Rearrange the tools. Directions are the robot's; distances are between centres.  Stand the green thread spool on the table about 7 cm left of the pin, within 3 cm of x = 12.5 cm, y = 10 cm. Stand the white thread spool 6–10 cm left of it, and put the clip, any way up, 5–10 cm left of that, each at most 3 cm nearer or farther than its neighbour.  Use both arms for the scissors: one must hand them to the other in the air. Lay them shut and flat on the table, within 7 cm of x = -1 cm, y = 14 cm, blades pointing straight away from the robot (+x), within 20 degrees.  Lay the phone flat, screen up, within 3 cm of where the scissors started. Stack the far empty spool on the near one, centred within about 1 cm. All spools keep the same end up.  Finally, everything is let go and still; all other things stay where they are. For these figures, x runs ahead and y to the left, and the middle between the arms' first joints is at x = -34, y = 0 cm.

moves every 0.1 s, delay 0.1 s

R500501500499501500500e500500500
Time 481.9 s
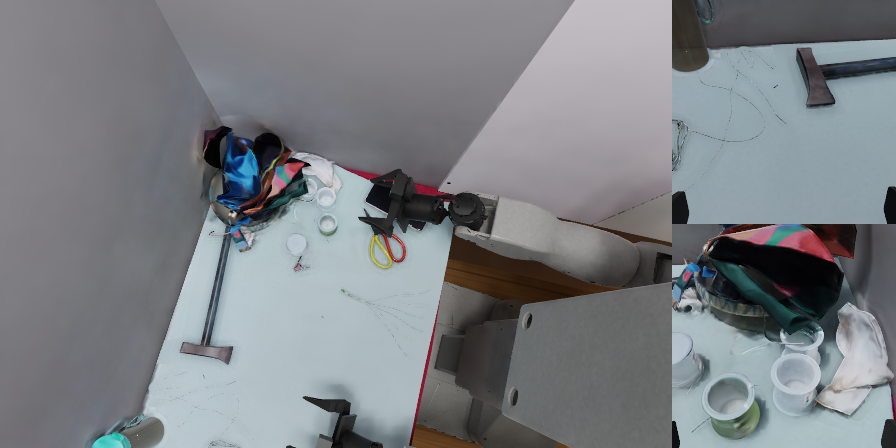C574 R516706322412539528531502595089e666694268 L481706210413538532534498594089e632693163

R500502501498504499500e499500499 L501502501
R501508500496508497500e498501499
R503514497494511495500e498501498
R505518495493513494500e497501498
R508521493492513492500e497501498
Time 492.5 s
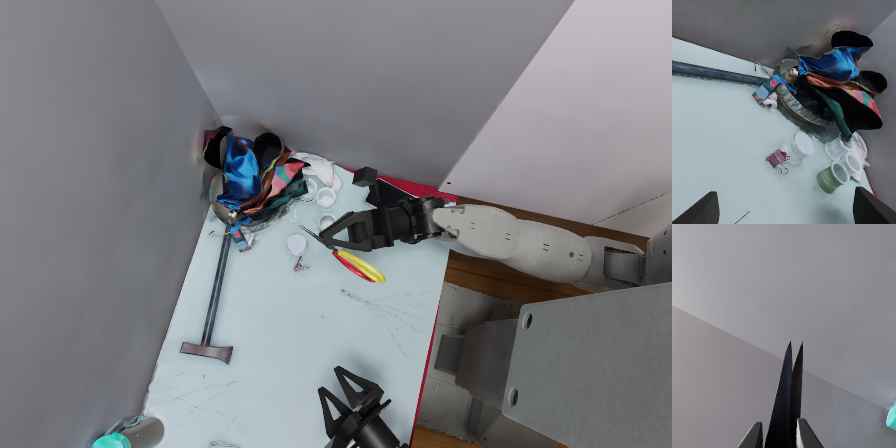C574 R494653288411463474458589519015e644701274 L497687232439524575549437560060e634693164

L514478521516508493493e492502488
L514479519515510494500
L512480518514509494494
L512479520515509493500e489503493
L513479520515509493494e487503486
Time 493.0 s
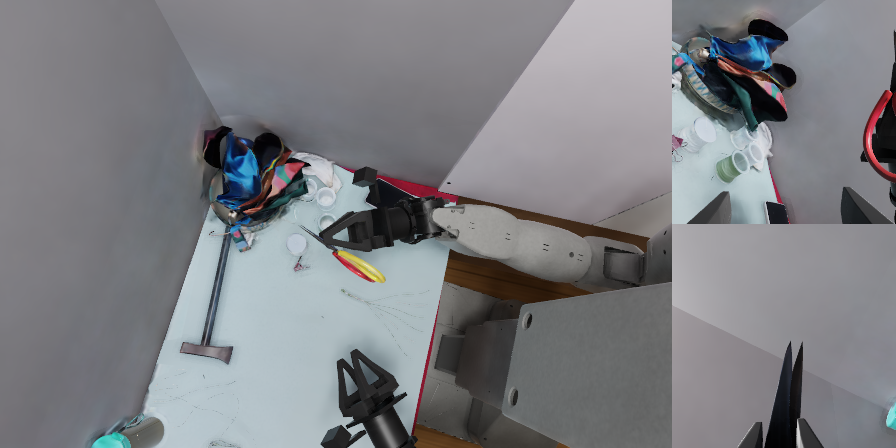C574 R494653288411463474458589519015e644701274 L505676242454508588546417531049e632694163

L514483519513511494500
L511484517513510494494
L512482520515510493500e486504493
L511479523515509493495e482505488
L509483521512510494500
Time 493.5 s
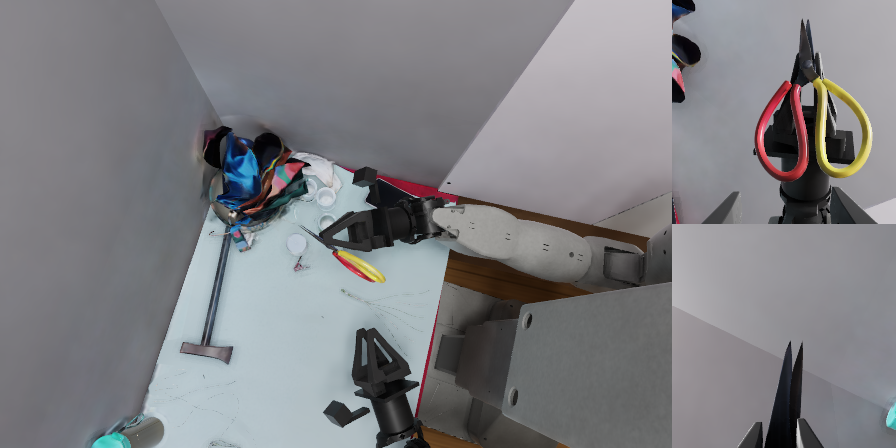C574 R494653288411463474458589519015e644701274 L513665253471486595537407498040e627695161

L501491515506505497500
L498496511e481503484
L498497509e478501473
L498500506e476501470
L496501505
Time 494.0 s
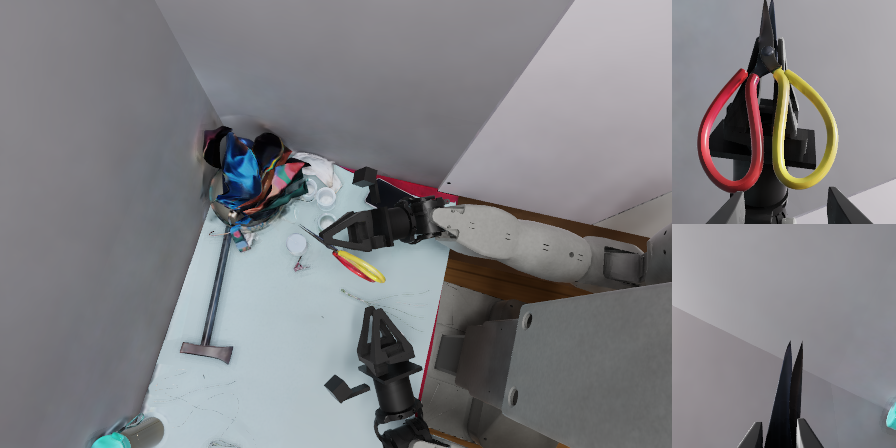C574 R494653288411463474458589519015e644701274 L515661260476479595532406488038e619697156

L496499507
L498499506e483500484
L498499502e485499483
L499502499
L498502498
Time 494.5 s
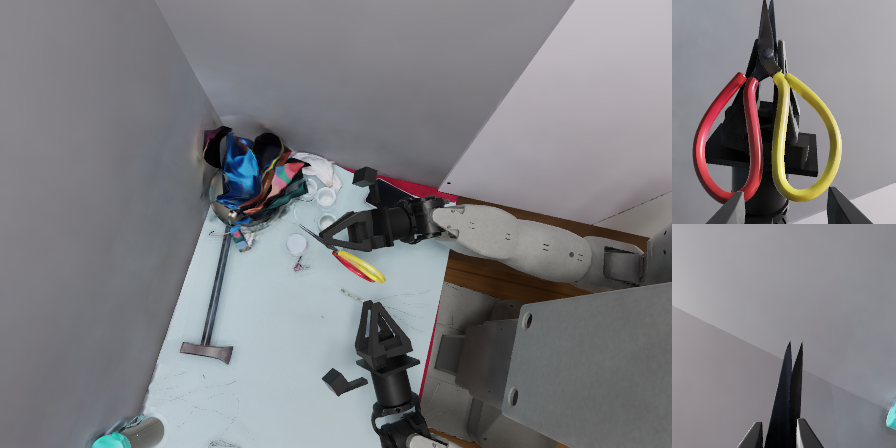C574 R494653288411463474458589519015e644701274 L514661262477479595532406488038e612697149

hold
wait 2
L496500506500501499500
L494501512
L491499520502502498500e477507507
L491498523502502498500e475507507
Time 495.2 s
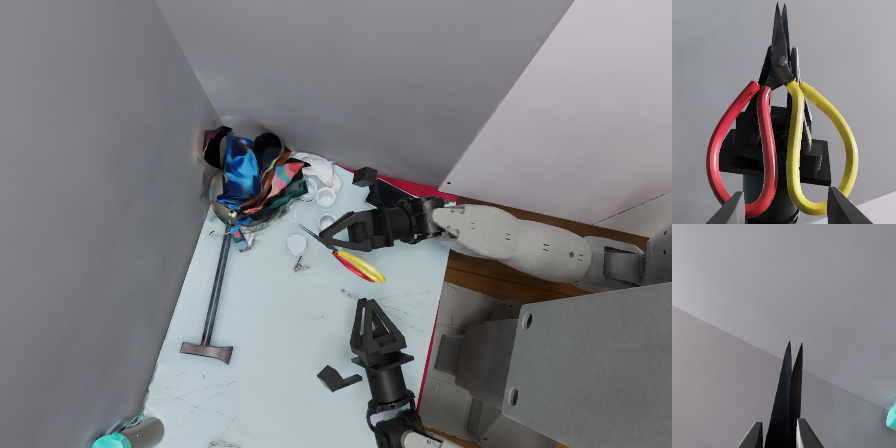C574 R494653288411463474458589519015e644701274 L512662263476481595532406489038e610698150

L490499520501502499500
L493498509
L496498509
L498497511e489502501
L498498512e488502501
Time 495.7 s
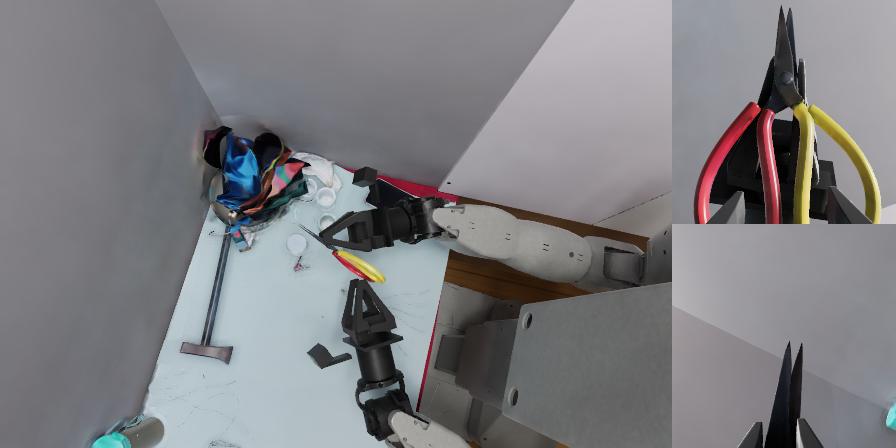C574 R494653288411463474458589519015e644701274 L509661272478479595530405486038e602700154

L497497508
L496499502
L498499504
L499499506
L498498508
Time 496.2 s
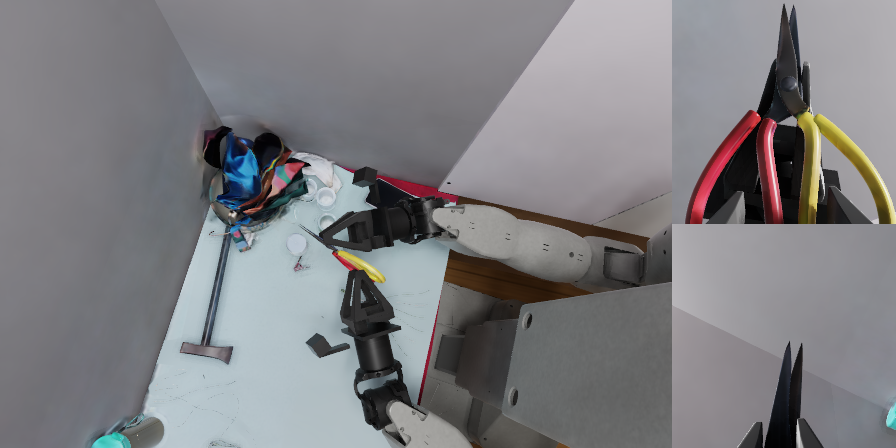C574 R494653288411463474458589519015e644701274 L508661276479479596530405486038e599701155

L499497507e493501503
L499498504501500499463e495500500
L500499501500500499463
L500500500500500500478
L500499500500500500478
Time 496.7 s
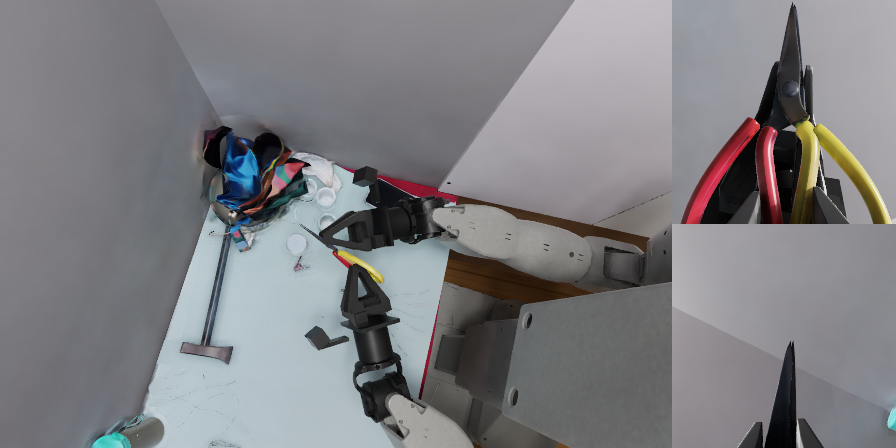C574 R494653288411463474458589518015e644701274 L508660278478479595529405486023e597701156

L500500499500500500478
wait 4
R500500500500500500524
R500499500500500500524
R500499500500500500520
hold
hold
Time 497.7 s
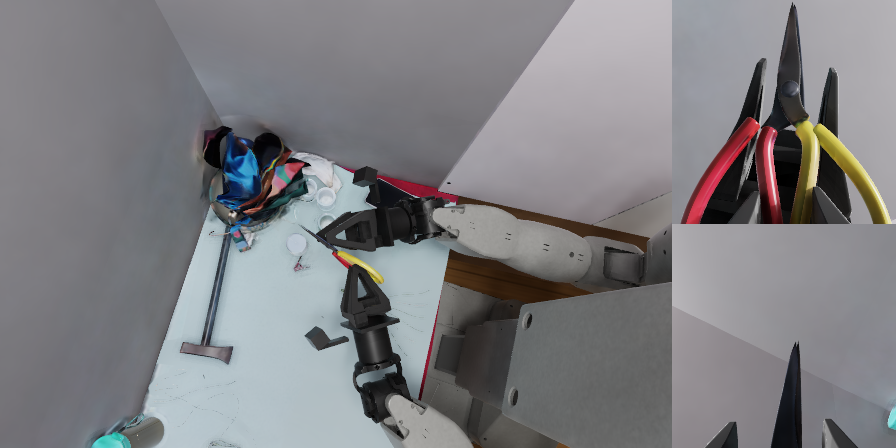C574 R494653288411463474458589518037e645701274 L508661278478480596529405487023e597701156

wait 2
R505501505
R510501509
R520497516
R526494518
R522494515
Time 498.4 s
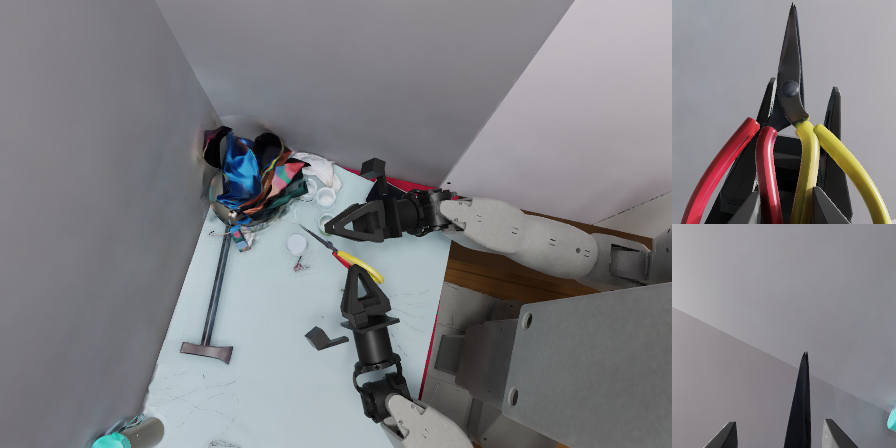C574 R499652293411463474457589518037e648701275 L508661278478480596529405487023e597701156

R520486512
R521476514
R519476514
R514484508
R506494502
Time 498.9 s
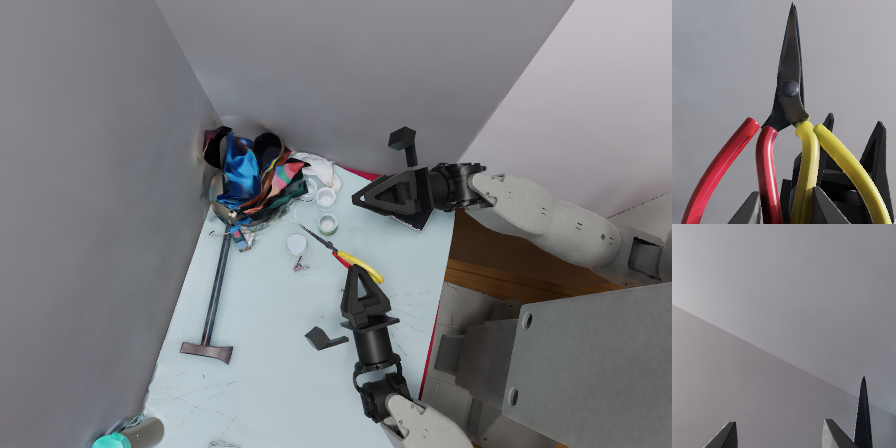C574 R509642300411462474457588519037e654699278 L508661278478480596529405487023e597701156

hold
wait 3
L501506495496499501490
L502512489493498503490
L503517484489497504490
L504521482488496504490
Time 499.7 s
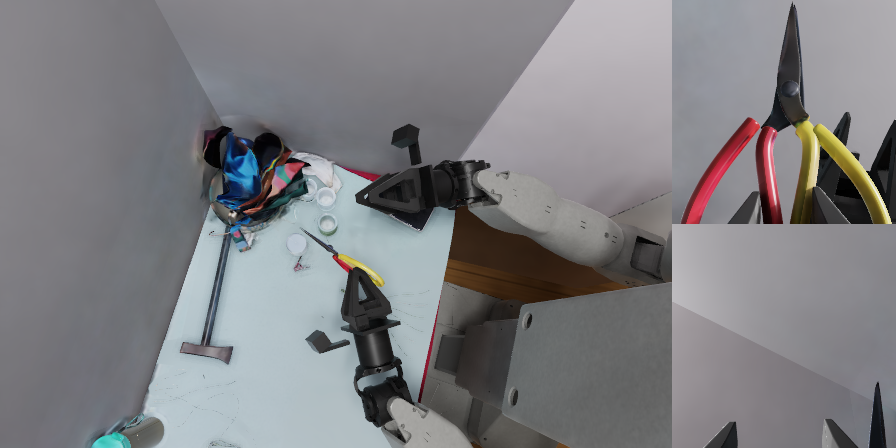C574 R510641300411462474457588518037e654699278 L508663276477484596531405492023e597700153

L506524479486496504490
L507528476484496505490
L504519482488497504490
L505520482488497504490
L505523479486496504490
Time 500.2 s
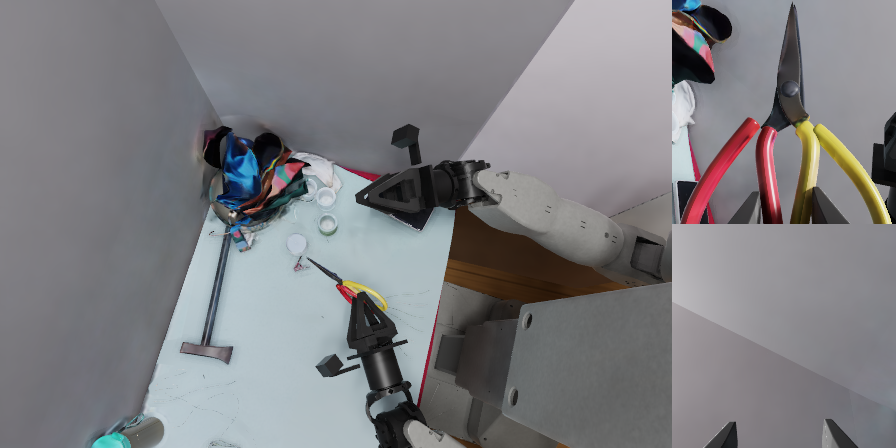C574 R510641301411462474457588518037e654699278 L510674267472504596538408515023e601696141

L504516483489497504490
L505521482488497503490
L505524478485495505490
L505515483489497504490
L506519482489497503490
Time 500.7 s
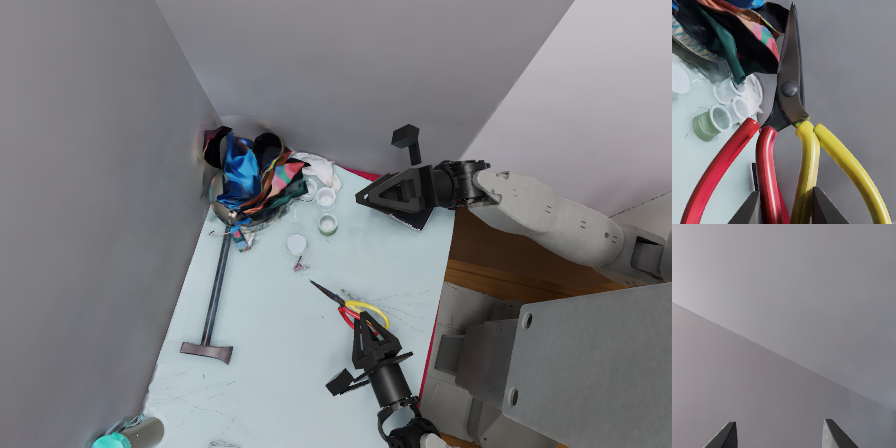C574 R510641300411462474457588518037e654699278 L511684257464523590543418538023e604692131

L505524479485496505490e512489485
L503517483489497504490e510492489
L507519483489497503490
L506523479486496504490
L504517482489497504490
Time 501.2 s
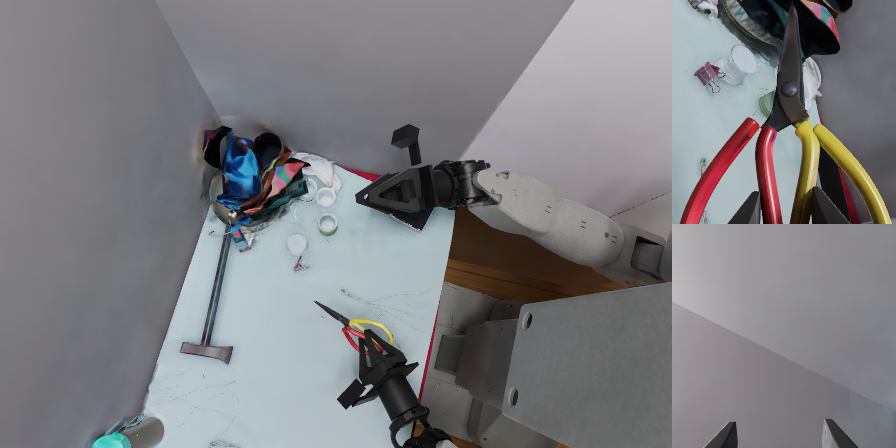C574 R510641301411462474457588518037e654699278 L513694249457538582545431556023e609687125

L506519482489497503490
L505523478485496505490
L503516483489497504490
L507518483489497503490
L505522478485496505490
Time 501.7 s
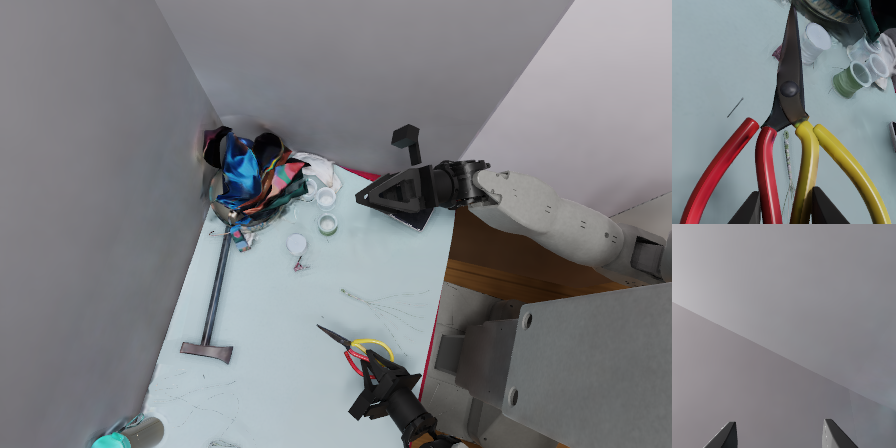C574 R510641301411462474457588518037e654699278 L515704240449551570545447572023e612683119

L503516483489497504490
L506518483489497503490e509493495
L504523478486496505490
L503518483489497504490
L506521483489497503490
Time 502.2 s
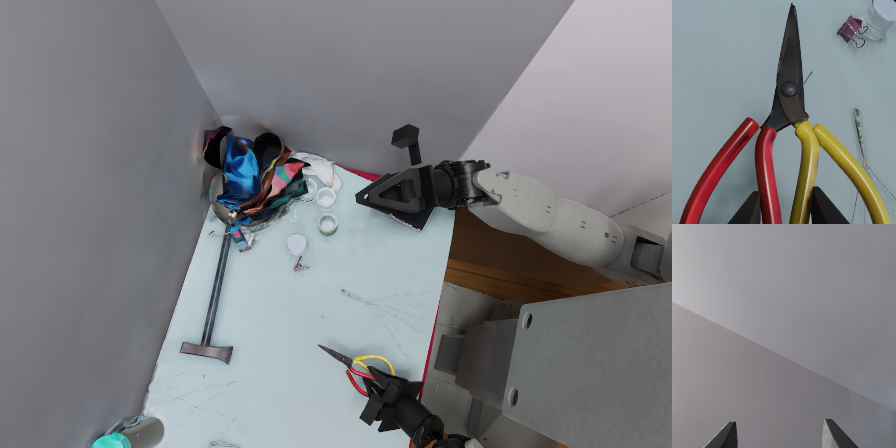C574 R510641301411462474457588518037e654699278 L516713230441560554544468584023e615680116

L504524477485495505490
L502517482489496504490
L506521483489497502490
L504524479486496504490
L503520482488497504490
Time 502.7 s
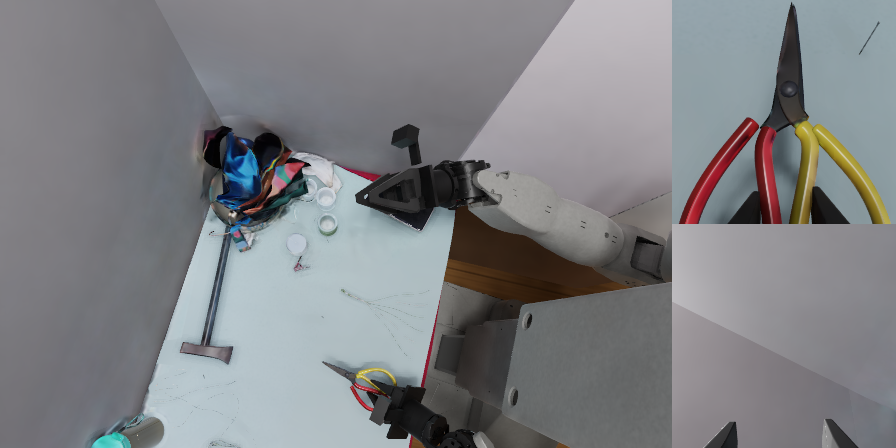C574 R510641301411462474457588518037e654699278 L518722222434565538540488591023e617678115

L503522490494499501490
L501521494497499501490e507501505
L499518495498499502490e507502507
L501517497
L501514498499499500490
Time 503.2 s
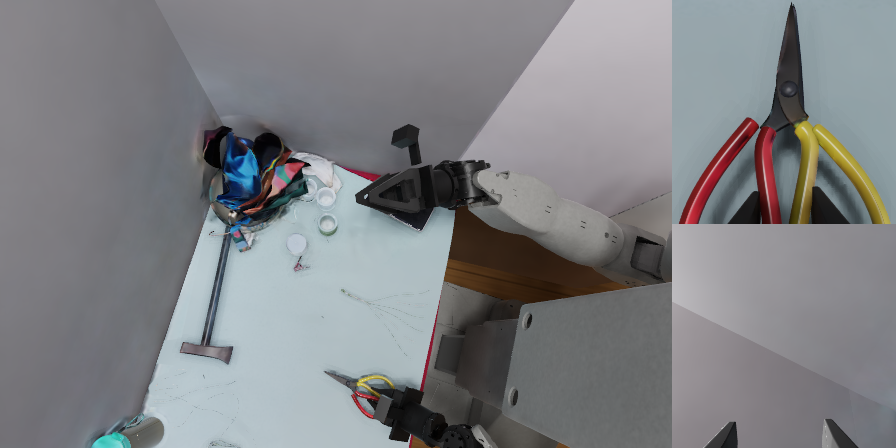C574 R510641301411462474457588518037e654699278 L519733218432567530539498592023e619678116

L499510497
L499505499
L499504500
L499505500
L500507500
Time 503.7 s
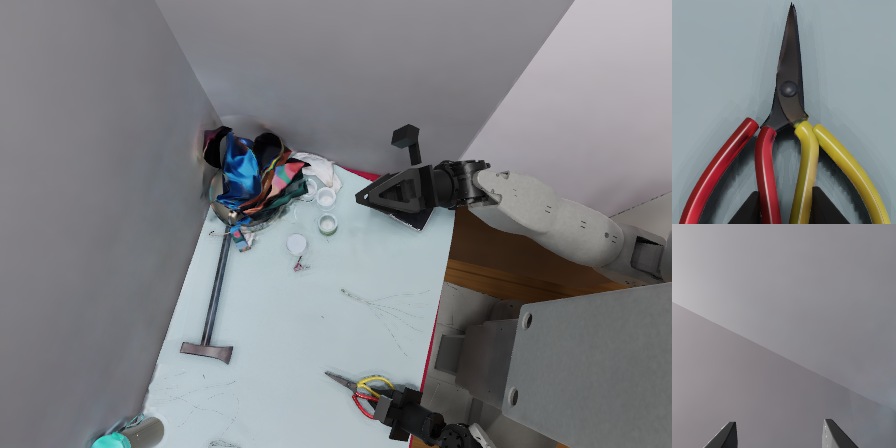C574 R510641301411462474457588518037e654699278 L519737217432567529538498592023e620678116

L498507500
L497504500
L497501501499499502514
L497499500499499502513
L498498501500500501512
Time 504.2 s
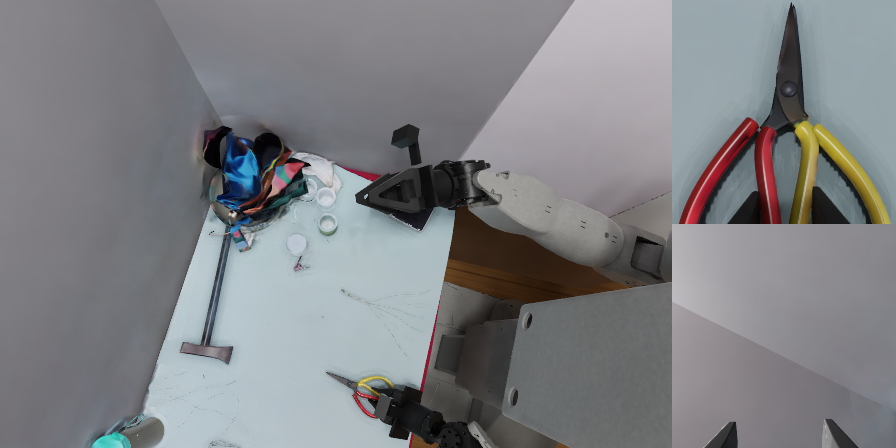C574 R510641301411462474457588518037e654699278 L520740217432567529538499592028e620678117

L498499499
L498499499
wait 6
R505508501503503499500 L501493499
R510517502506506499500 L503486498
R515525504508509498508 L506474498
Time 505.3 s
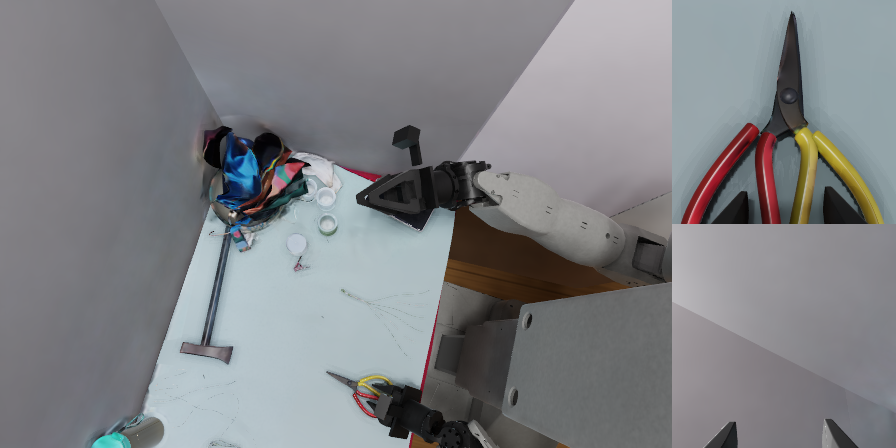C574 R511643301410463475458588522037e656698278 L519738218431566529538499593034e620678117

R516527505508510497508 L509467497
R511519503506506497505 L510477498500500499500
R513520503507507497507 L508486499e510496500
R516524505510510496507 L506491498e509497502
R517524505508509496500 L505491499
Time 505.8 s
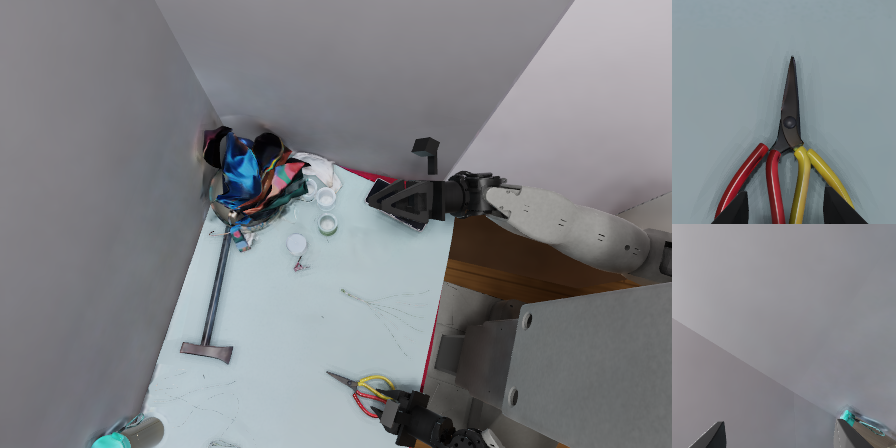C574 R517655303406471483467586539049e668693274 L521726216430566529538500593034e622676114

R518528504508508495506 L504494502
R518529506511509494506 L503499500
R515524505509507494500 L503501500
R517526505508507493506 L503502500
R518529506511508492506 L503502500
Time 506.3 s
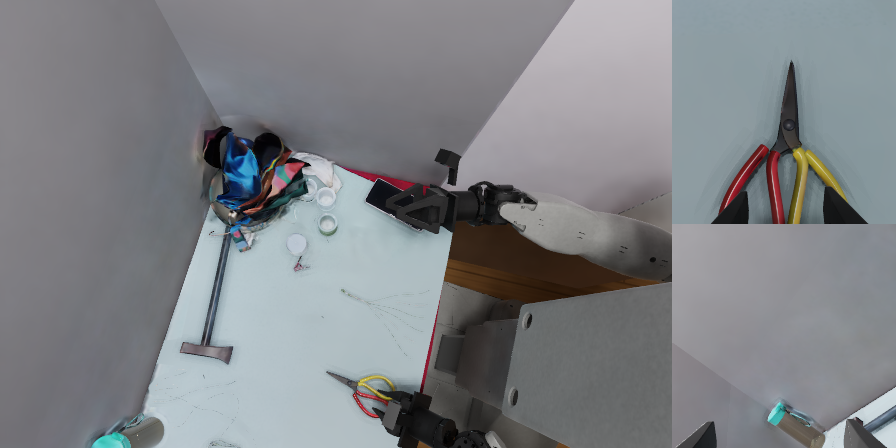C574 R525668305402483492481580556057e681686270 L521724217430566529538499593034e623675115

R515525506509507493500 L503502500
R516526505508506492506 L503501500
R517528506511507490506
R514522506508505492500e511489487
R515524505508505491505e511489487
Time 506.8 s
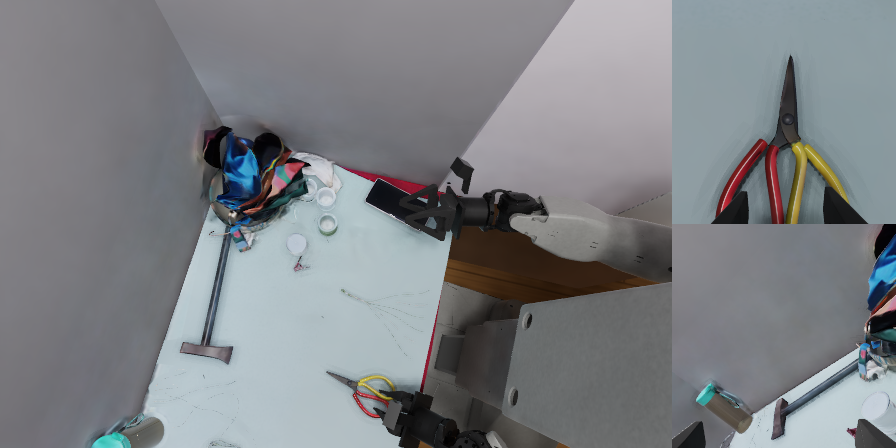C574 R533681308400498502500570571066e689679267 L522724216431566529538499593034e624675115

R517528506510506489505
R512520505508504492500
R514521504508504491505
R516526506510505487500
R511518504507503491500
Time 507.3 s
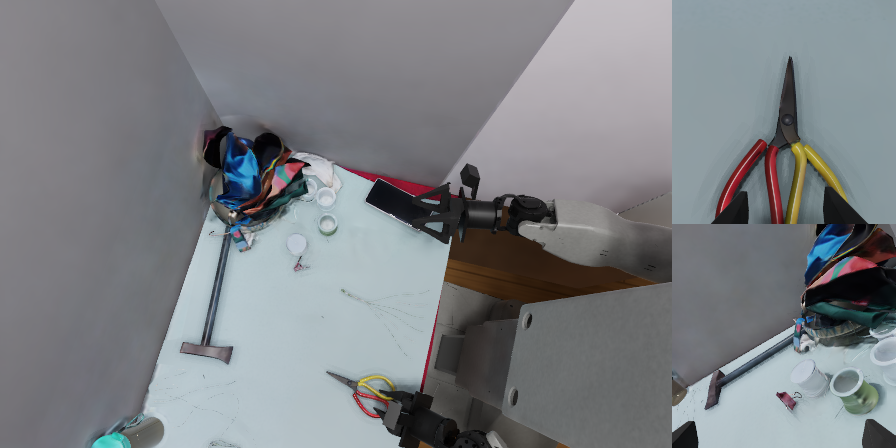C574 R540692311402514512518557580073e694674263 L522724216431566529538499593034e624675115

R512519502506502491500e506493492
R514525504509503487500e505493492
R517530507510505483507
R518530506510504483507
R516527505509503483507
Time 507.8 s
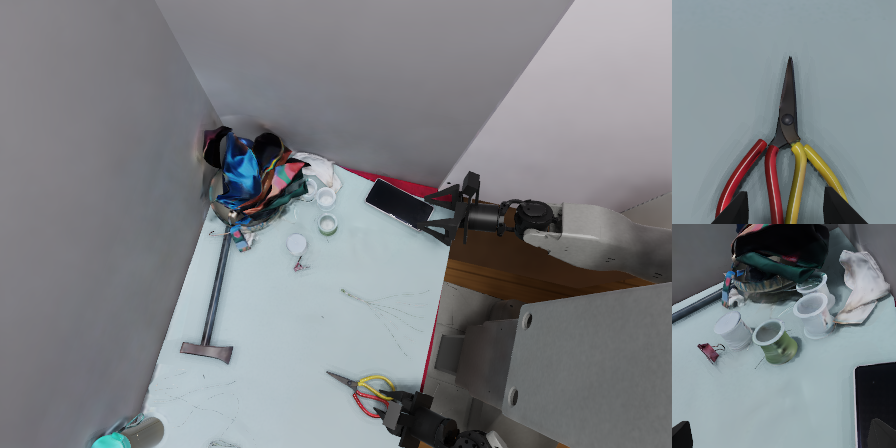C574 R547705315409534522535538586079e697671262 L522724216431566529538499593034e624675115

R515526506509503483500
R514525506509503483505
R514524505508502483500
R507514503505501490500
R504512504504501492500
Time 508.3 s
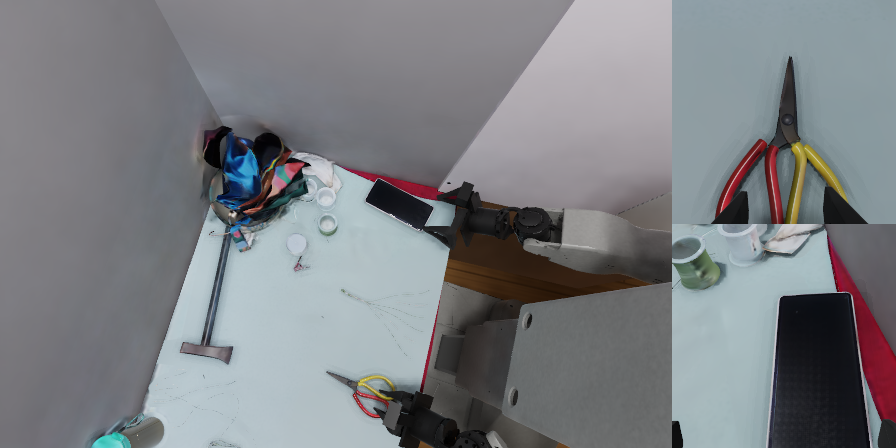C574 R555718318424555533547513587086e698670262 L522724216431566529538499593034e624675115

R504514504504501490500
R503514504504501490500
R501508503504500494500e493506497
R496506503e493506497
R494506502
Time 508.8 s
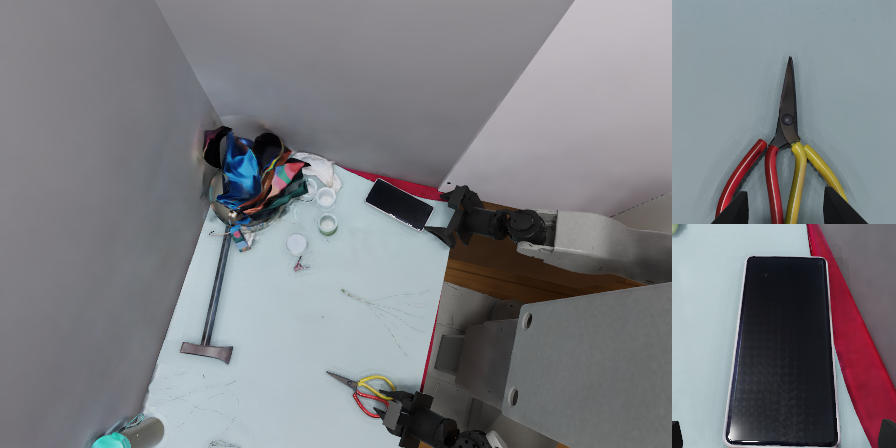C574 R558724320433563538549500587086e696672263 L522724216431566529538499593034e624675115

R492505503
R492504503
R493504502
R493504502500500500500
R494503501
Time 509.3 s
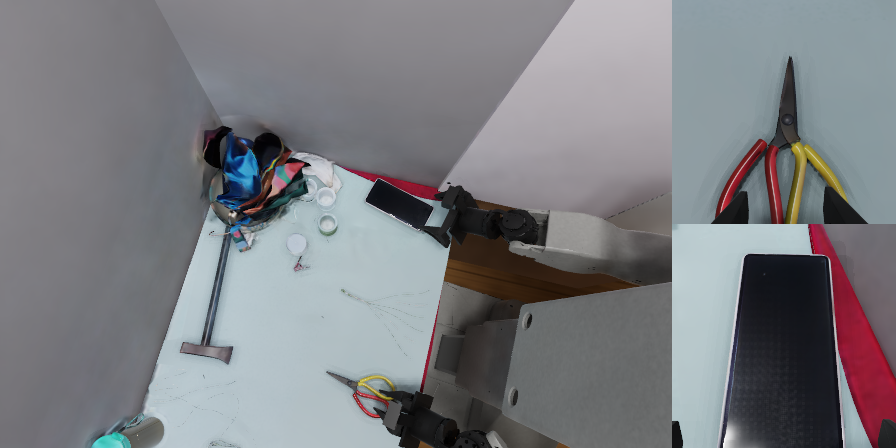C574 R555727322433563538549500587086e693675263 L522724216431566529538499593034e624675115

R496501501
R498499500
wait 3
R492506504
R485513509
R477519513
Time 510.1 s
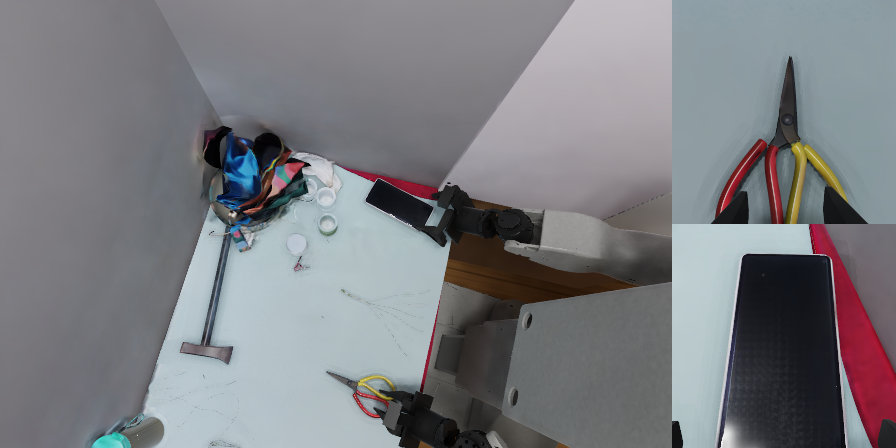C574 R553729323433564539550499587086e691677264 L522724216431566529538499593034e624675115

R474520514501501500500
R478517513
R481513510
R484512509
R490507506
